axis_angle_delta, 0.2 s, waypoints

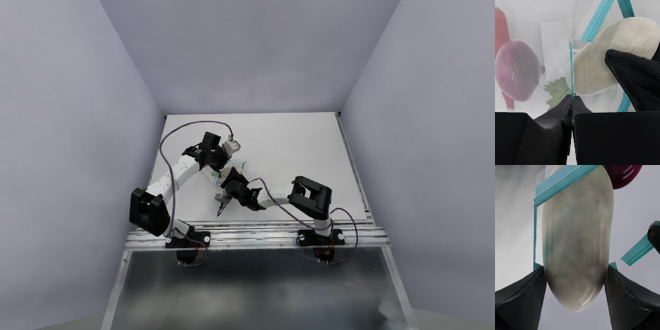R 295 82 102, 79 40 -47, 19 56 80, 54. L 312 145 144, 40 -37 -84, -76 -64 -9, 1. Camera -152 13 951, 50 1 -87, -1 -100 -2

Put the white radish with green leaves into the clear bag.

right position: 1.4 2.0 -2.0; rotation: 0.70 0.71 0.07 9.8; gripper: 3.8
left position: 0.4 -0.1 0.1; rotation: 0.19 -0.79 0.58 0.6; gripper: 0.0
